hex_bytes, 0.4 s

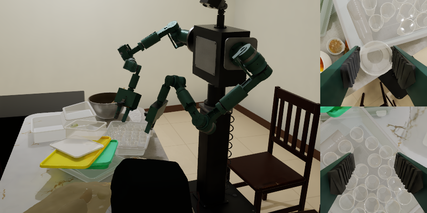R -227 741 1840, -35 86 -37, -72 0 69, 58. L -58 745 1696, -34 93 13, 36 0 93, 41. Camera 888, 0 34 94, 100 0 0

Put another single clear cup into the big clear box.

71589A7AF8667ED73546284D83A8448347EE77F864
